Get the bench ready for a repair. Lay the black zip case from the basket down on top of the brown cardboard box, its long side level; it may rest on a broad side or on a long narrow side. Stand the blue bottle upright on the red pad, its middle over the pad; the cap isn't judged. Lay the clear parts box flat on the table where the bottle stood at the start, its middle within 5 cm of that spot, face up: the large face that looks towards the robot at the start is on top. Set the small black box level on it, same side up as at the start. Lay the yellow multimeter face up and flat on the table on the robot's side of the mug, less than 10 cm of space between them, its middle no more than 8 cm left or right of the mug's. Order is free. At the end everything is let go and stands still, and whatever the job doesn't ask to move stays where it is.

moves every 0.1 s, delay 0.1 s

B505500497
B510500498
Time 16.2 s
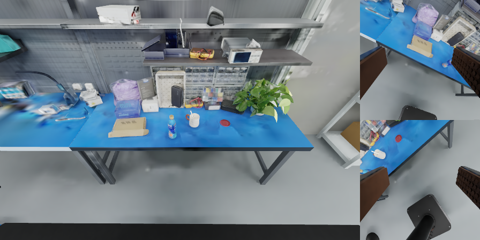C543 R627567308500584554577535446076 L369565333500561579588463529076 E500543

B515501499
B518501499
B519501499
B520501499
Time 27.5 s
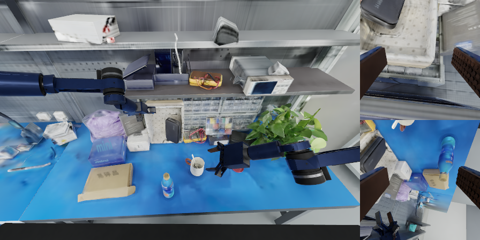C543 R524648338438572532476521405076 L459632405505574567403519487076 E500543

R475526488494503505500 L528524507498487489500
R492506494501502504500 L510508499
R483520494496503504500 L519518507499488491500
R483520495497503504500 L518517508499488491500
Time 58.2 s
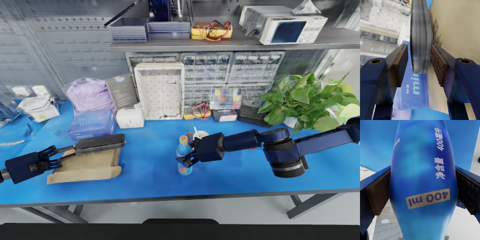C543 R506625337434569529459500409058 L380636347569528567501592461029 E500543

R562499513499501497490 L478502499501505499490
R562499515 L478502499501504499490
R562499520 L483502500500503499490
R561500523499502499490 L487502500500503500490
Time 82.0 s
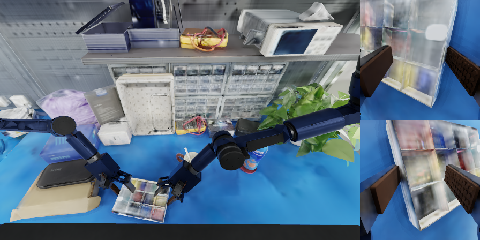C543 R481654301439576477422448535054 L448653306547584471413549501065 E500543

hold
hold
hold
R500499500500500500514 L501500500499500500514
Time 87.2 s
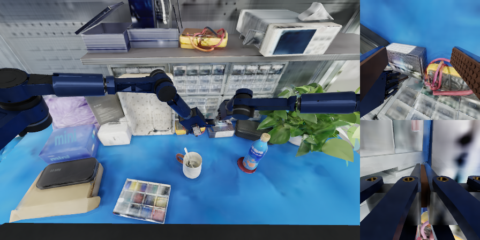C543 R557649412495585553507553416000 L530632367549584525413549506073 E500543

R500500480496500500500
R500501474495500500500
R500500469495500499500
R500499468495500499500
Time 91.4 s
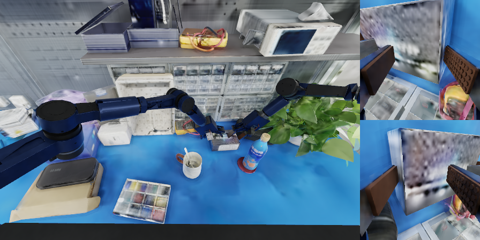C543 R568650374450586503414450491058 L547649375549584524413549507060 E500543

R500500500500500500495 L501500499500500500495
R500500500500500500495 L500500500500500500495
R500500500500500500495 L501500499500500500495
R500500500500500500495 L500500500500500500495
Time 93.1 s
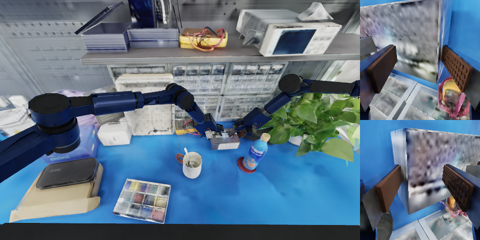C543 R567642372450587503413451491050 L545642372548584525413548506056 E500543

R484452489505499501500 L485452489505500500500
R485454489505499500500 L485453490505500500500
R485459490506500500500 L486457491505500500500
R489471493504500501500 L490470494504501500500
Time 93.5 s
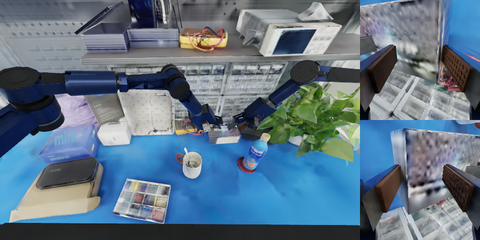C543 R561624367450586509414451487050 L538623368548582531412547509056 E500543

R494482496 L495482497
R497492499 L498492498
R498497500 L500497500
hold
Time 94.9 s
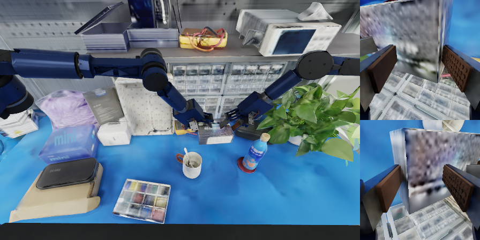C543 R543611353450586508414451489050 L521611354548583529413548509056 E500543

R452478463498499500500 L453477466498500500500
R451484461498499500500 L452483465497500500500
R449489461 L452488464
R449498460499499500500 L451497464499500499500
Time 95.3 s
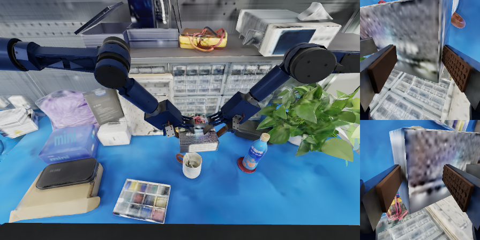C543 R523605337450586505414451491050 L500604338548584526412548507056 E500543

R449506460 L450504464499500499500
R450515461499498500500 L451513465
R451521462 L453519466499500499500
R453528463 L454527467
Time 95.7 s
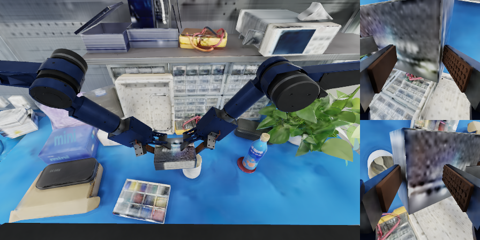C543 R502610321450587503413450492050 L480609322549584525413548507056 E500543

R455533463 L455531468
R457534465 L457533468
R458533466 L458532469
R465529471 L465529474
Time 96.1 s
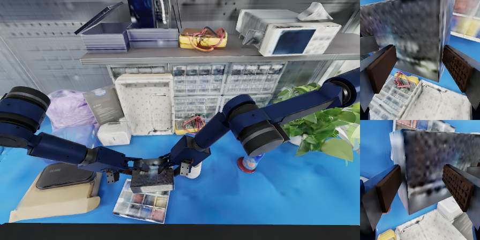C543 R483624308450587504413451492050 L461623309549583525413549508057 E500543

R472525477 L472524480
R483527486 L482527487
R491531492 L491531493
R496527496 L498527495
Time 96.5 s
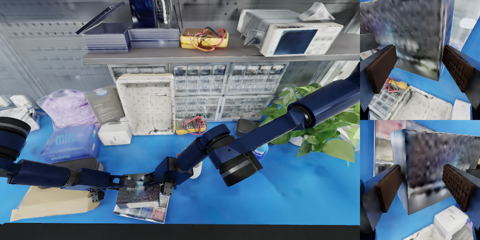C543 R475635302450587503414450491050 L453634304549584525413549507057 E500543

R499521497 L500521497
R500515499 L501515498
R500511500 L501511498
R500506500 L501505498
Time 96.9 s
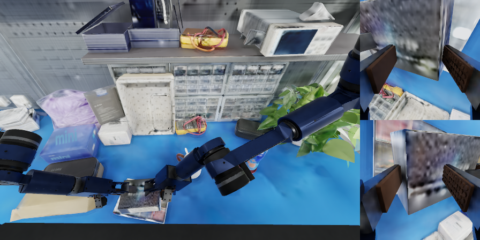C543 R475642301450587503414450491050 L453641304549584525413549507057 E500543

L501501499
hold
hold
hold
R499499500500500500514 L501500499500500500514
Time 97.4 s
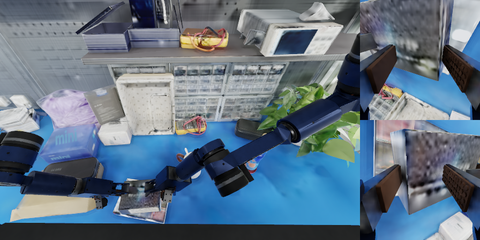C543 R475643301450587503414450491050 L453642303549584525413549507057 E500543

R499499500500500500512 L501500499500500500512
R499500501500500500508 L501499499500500500508
hold
hold
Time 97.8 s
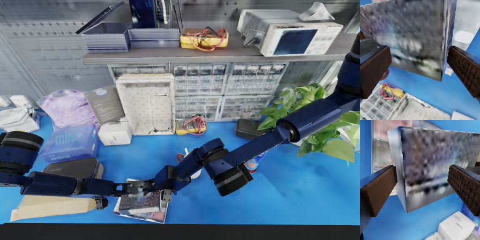C543 R474642302450586503414450491061 L454641303549583524413549507068 E500543

hold
R501494500 L499496500
R502489500 L499491500
R505478504 L497481503
R508469508501501499500 L496472506
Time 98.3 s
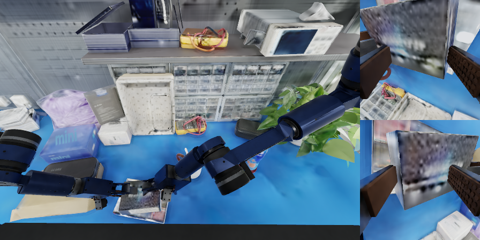C543 R475637301450586502414450491061 L454637302550584523413549508068 E500543

R513469519503501498500 L498470516502500499500
R517472527504500498500 L500471523
R523475541505501496500 L504474533503501499500
R528478551506501495500 L507477543504502498500
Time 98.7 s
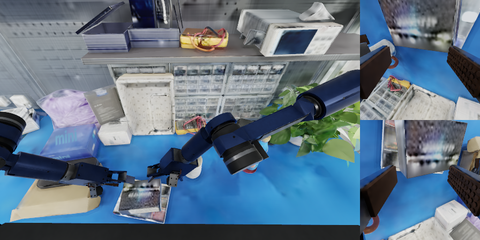C543 R483626312454588507412455488061 L454625311551582525414550510068 E500543

R530479558507501495500 L513484547504502498500
R532479561507502494500 L517489548504502498500
R534485562507502494500 L525498545504503499500
R534491562507501494500 L530507544503502499500
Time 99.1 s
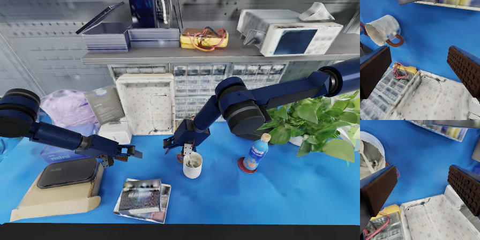C543 R497617337462591518408464484061 L461621331553580528415551516068 E500543

R535501562507501494495 L537514544502502499500
R535509562507502494495 L539519545502502499500
R535518560506502494491 L541520544502503499505
R533523558506501494494 L541521544502502499505
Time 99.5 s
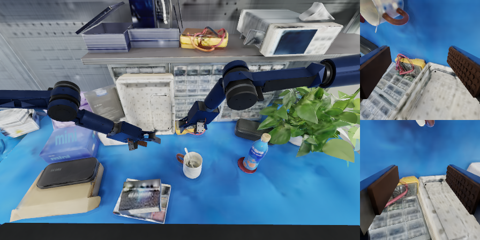C543 R511621363471592527405475482055 L477627352556577530417552520068 E500543

R532526554506501494492 L538519541502501499506
R530527551506501495495 L535518538501502500500
R525523542505501496494 L529514531
R520519533503501496500 L523511524501501499500
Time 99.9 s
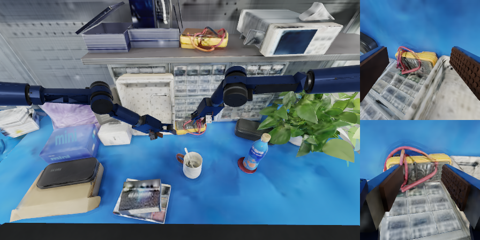C543 R525631386478591536403484482046 L491634368557577531418552523073 E500543

R513513521502501497500 L516508515
R508508512 L509505509
R503503505 L504502504
hold
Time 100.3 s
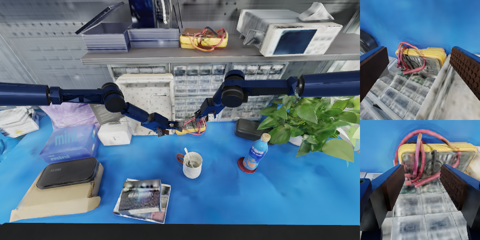C543 R529634392481590538402487483044 L495636373558576531418552524073 E500543

hold
hold
R499505502
R499509504
R497518506
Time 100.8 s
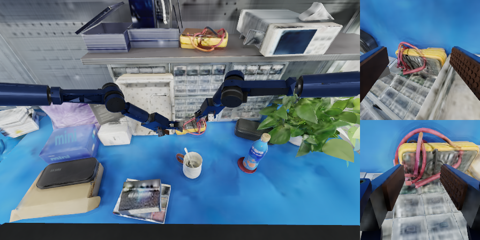C543 R528636393481590538402487483044 L495636373558576531418552524073 E500543

R496524509
R496524508500499500500
R496522507
R497517506
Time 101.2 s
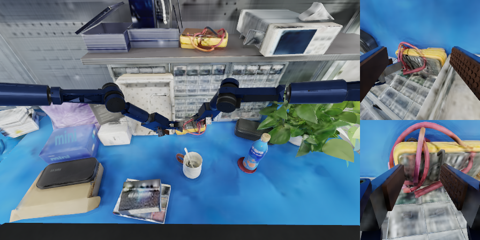C543 R527645397480590539403487482044 L495636373558576531418552524073 E500543

R497512504
R498506502500500500460
R499502500500500500460
R500501500500500500468
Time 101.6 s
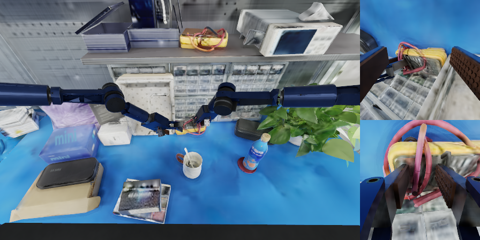C543 R526648398481590538403487482013 L495636373558576531418552524073 E500543

R500500500500500500487
R500500500500500500495
R500500500500500500495
R500500499500500500495
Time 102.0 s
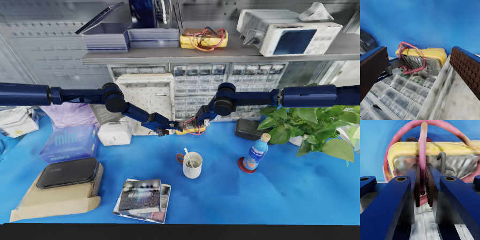C543 R526648398480590538403487482006 L495636373558576531418552524073 E500543

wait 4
R503500497
R507499493
R512500488
R515499484
R516500478
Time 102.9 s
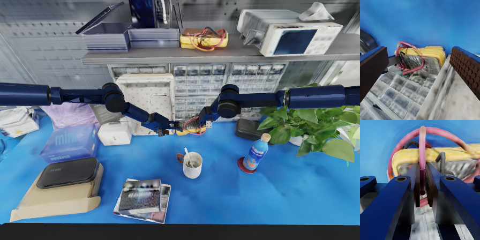C543 R529647394480590539403487481006 L495636373558576531418552524073 E500543

R516500474
R517500473
R516501472
R512501479
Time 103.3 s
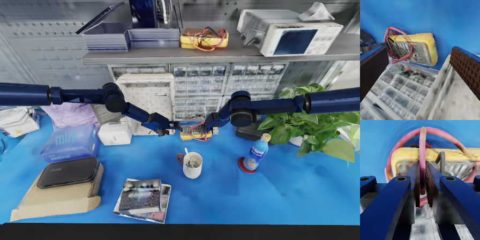C543 R536647381480590539403487481006 L495636373558576531418552524073 E500543

R508500486
R504500494500500499525
R501500499500500499525
R499500499500500500520
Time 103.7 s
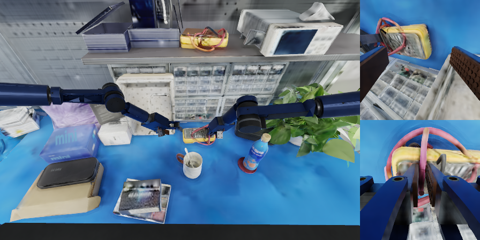C543 R538648378481590539402487482025 L495636373558576531418552524073 E500543

R500500499500500500505
hold
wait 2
R500496501 L502501501
R500491502 L503502502
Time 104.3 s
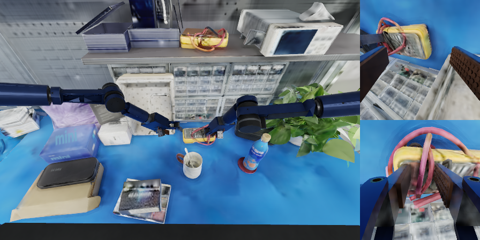C543 R538648378481591538402487482029 L496637373558576531418552524073 E500543

R500482505499500502500 L507503504
R501475506498500503500 L511504507
R504478507495501507513 L516506509500500500496
R506484506492502510513 L519508511
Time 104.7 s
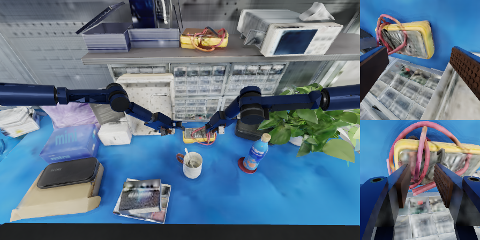C543 R538639379476591534404481482033 L500638376558576531418552524072 E500543

R510492508489503512520 L520509511500500500493
R510499508487502514514 L520509511500500500495
R510509509487502514516 L516507509500500500495
R509516510488503513510 L513506506
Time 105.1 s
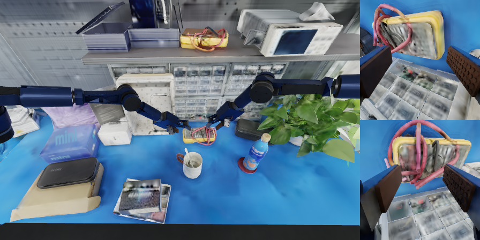C543 R542639382458589518409460488054 L508641381557576531418552524066 E500543

R507513507491503509509 L509503504
R504509504494502506505 L506502502
R501505501498500503500 L503501501
hold
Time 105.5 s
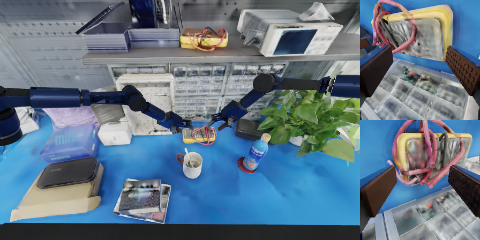C543 R544642385450586512414450495062 L510643382558576531418552524064 E500543

hold
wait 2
R500502501500499500500 L499502500499499501500
R501505502500497500500 L498504500497498502500
R500511503499496500500 L498507499494496503500
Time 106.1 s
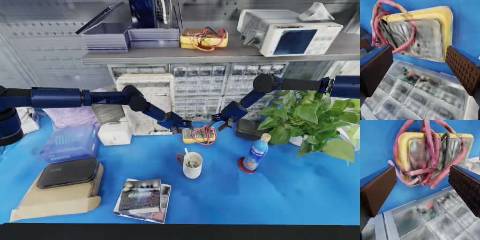C543 R544643385450586511414450492062 L510644382556577530417552522064 E500543

R499516503499496500500 L498509498492494503500
R496516501 L500512499495496502500
R495514499 L502515499498498501500
R493509498 L506513499
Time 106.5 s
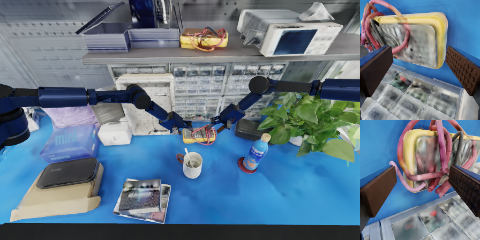C543 R543649386449586508414450490062 L510648382552581528414550512064 E500543

R491505499 L509509500
R492502499 L509505500
R493501499 L509503500
R496501500500499500495 L505501500500500500495
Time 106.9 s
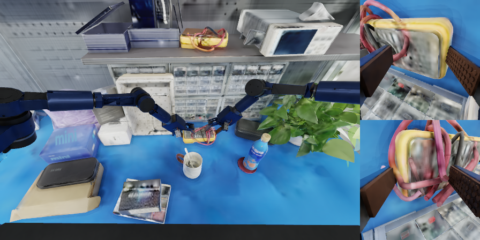C543 R540651385449586508414450490062 L513651382551581528414550512064 E500543

R499500500500499500495 L501500499500500500495
R500500500500500500495 L501500500500500500495
R500500500500500500495 L500500500500500500495
R500500500500500500495 L500500499500500500495
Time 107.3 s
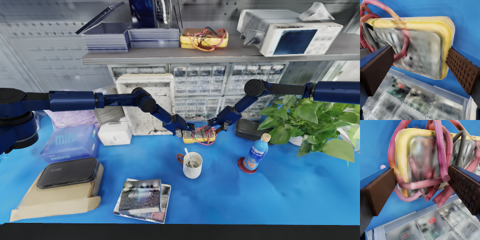C543 R540651386450586508414451490059 L513651382551582528414550511062 E500543

R499500500500500500495 L500500500500500500495
R499500500500500500495 L501500500500500500507
R499500500500500500495
R499500499500500500495
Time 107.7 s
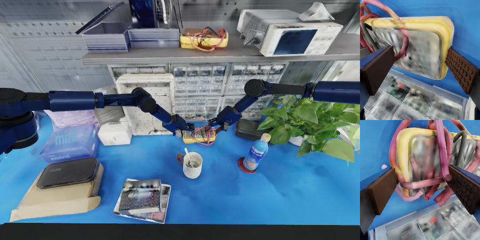C543 R541651386450586508414451490056 L513651382551582528414549511061 E500543

R499500499500500500507
hold
hold
R498495498 L500495498
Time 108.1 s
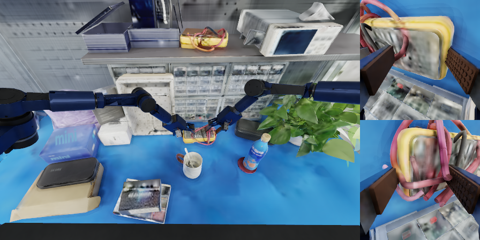C543 R541651386450586508413451490056 L513651382551582528414549511061 E500543

R498490497 L499490497
R496481495502500500500 L497480495501500500500
R495473493503500500500 L496472493503500500500
R494463490507499501500 L495463491507500500500
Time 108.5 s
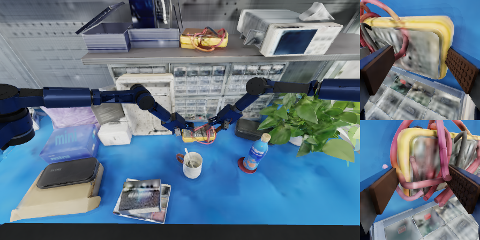C543 R539644384450586510413451489055 L511644380550581529414549512061 E500543

R493456488510499501500 L494457488510500500500
R494450486514500501500 L494451486514501500500
R493446484516500501500 L494447485517501501500
R495453485514499500500 L495453486515501501500
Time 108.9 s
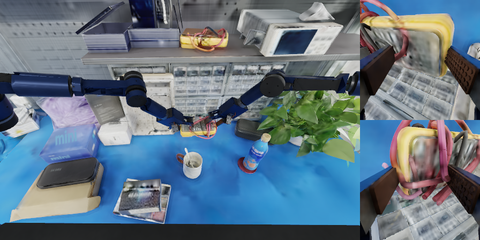C543 R536624378450582526414453481055 L508625374549575545413545520061 E500543

R495461489512499500500 L497460488512501500500
R496474493508499500500 L498474492508500500500
R497484495505499500500 L499484495505501500500
R498493497 L500493497
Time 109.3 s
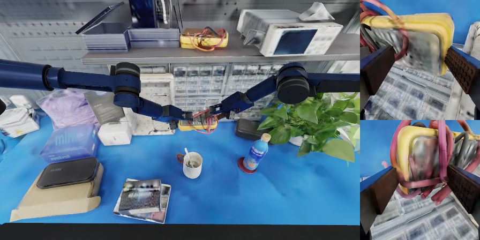C543 R535613375450579535414456474055 L507613371549569553413542526061 E500543

R499498499 L500497500
hold
hold
R499498495 L501498495499500500500
R499496491499500500500 L501496490
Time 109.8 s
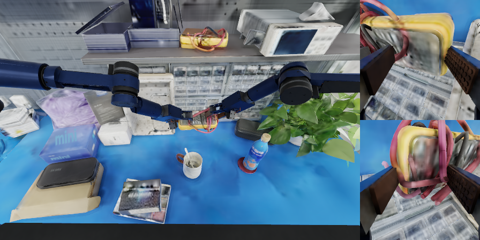C543 R535612374450579536414456474055 L507613370549569553413542526061 E500543

R500492480496499500500 L502492480497499500500
R500489471495499500500 L502489471495499499500
R500484462494499500500 L503483460493500499500
R500481454492498500500 L502480452492499499500
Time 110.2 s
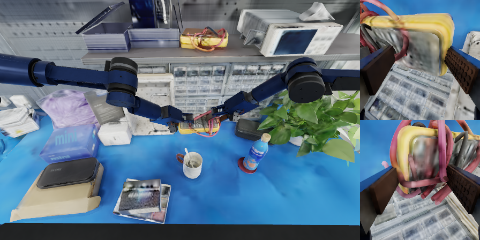C543 R535608361450581529414455477055 L507608357549573548413544521061 E500543

R500479450492498500500 L503478449492499499500
R500478448492499500500 L503478447492499499500
R500481448492499500500 L503480446492499499500
R500483449492498500500 L503483447492499499500
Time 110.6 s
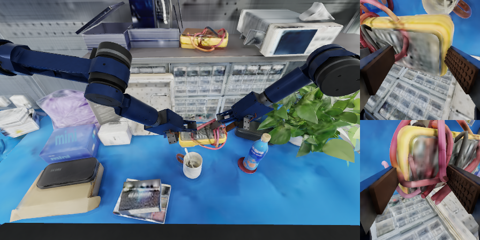C543 R535600339450585517414453481055 L507601334549578539413548514061 E500543

R500493454493498500500 L503493452493499500500
R500503459494499500500 L503503457494500500500
R500517465495499500500 L502516463495500499500
R500526469496499500500 L501526468497499499500
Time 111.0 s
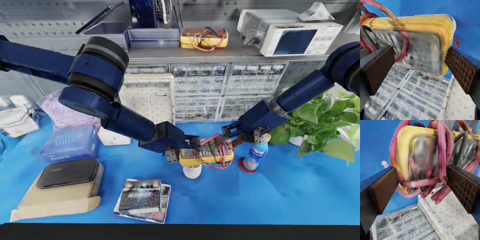C543 R535602321450586508414451483055 L507602316548581532413549507061 E500543

R500541473497499500500 L501540473
R500551478 L501550477499500500500
R500556480 L501557479
R500559480 L501558481
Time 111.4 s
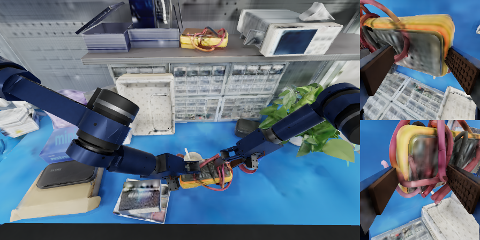C543 R535621313450586507414451483056 L508621307549581532413550505062 E500543

R500554482498499500500 L500553483
R500546484 L500547486
R500540490 L500539492
R499534494 L500535495
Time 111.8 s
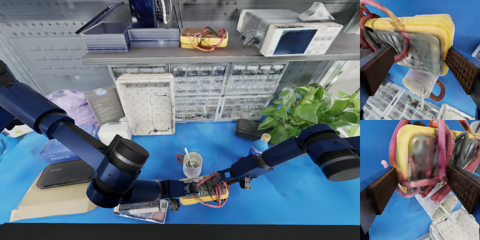C543 R536641308450586505414451484056 L508641302549581532413550506062 E500543

R499525496 L500526497
R499518496 L500519497
R499512498 L500513499
R499509498 L500510499
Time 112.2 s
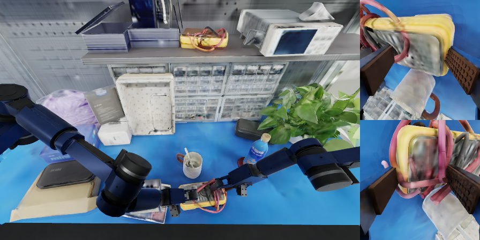C543 R536650308450586505414451484056 L508649301549581531413550505062 E500543

R499505498 L500505500
hold
hold
hold
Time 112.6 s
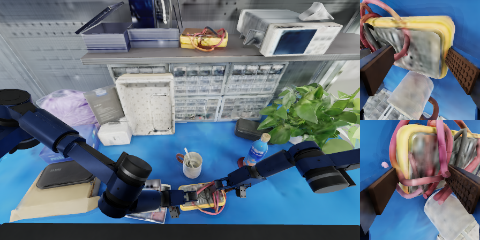C543 R535651308450586505414451484056 L508650301549582531413550505062 E500543

hold
R499499500500499500514 L501499500500499500514
R500499500500499500512 L501499500500499500512
R499500500500500500508 L501500500500500500509
R500501500
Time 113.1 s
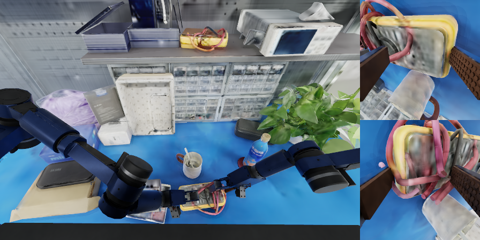C543 R535650307449586504415450483067 L508650301549581532414550505072 E500543

hold
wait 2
R501496500 L500495500
R501492500 L500490500
R503482502 L499477502
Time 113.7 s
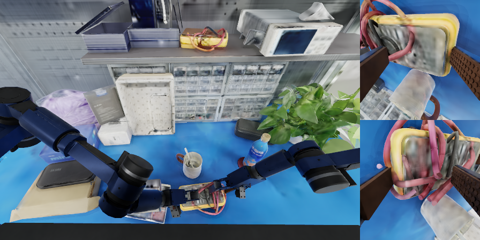C543 R534649307449586504415450483067 L509648301549581532413550505072 E500543

R504474502 L499467502
R505465504 L498457508500500501500
R506459504 L496450512499500503500
R506455506501500501506 L494445518499500504500
